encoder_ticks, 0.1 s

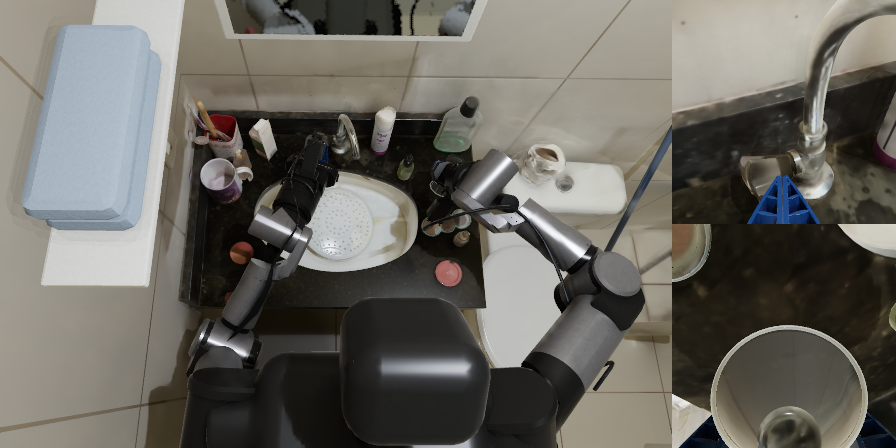R joints -62 -60 55 -94 124 -70 -9, 523 -234 48, 43 -2 -90, 46 86 20, 60. L joints -26 14 -17 -99 -174 -42 -104, 579 73 86, 89 -29 -34, -31 -95 0, 0. Camera 62 58 1097, 31 -1 -95, 0 -100 2
1339,1361,2677,978,3460,1248,1950,60,1757,2207,1857,919,63,1574,865,0

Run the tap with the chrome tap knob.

1315,1349,2704,974,3444,1259,1958,19,1752,2209,1863,928,62,1573,864,0
